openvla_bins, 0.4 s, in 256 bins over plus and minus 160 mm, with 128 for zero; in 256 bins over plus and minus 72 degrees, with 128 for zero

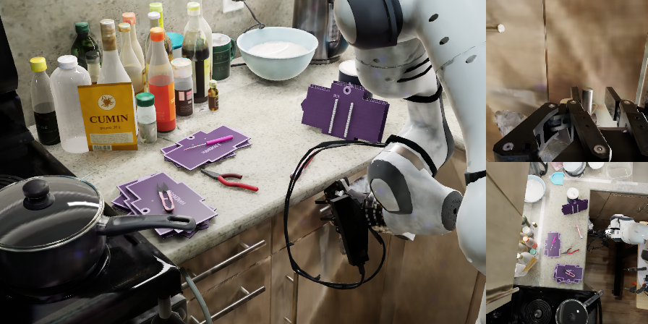R 176 102 1415, -55 5 84, -32 -94 -15, 34. Camera 764, 0 -84 -54

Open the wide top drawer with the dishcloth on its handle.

128 128 129 128 128 128 0
